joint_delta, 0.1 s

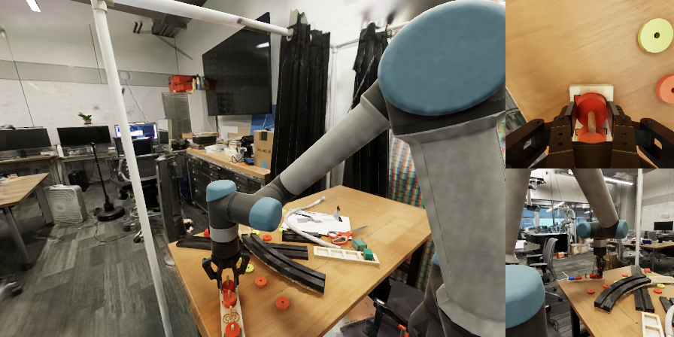R joints -163 -71 116 -134 -90 48, 454 278 44, 0 0 -100, -51 -86 1, 33. Camera 29 543 512, 73 -64 -25, -67 -75 -3

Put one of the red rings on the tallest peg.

R500499501499500500515
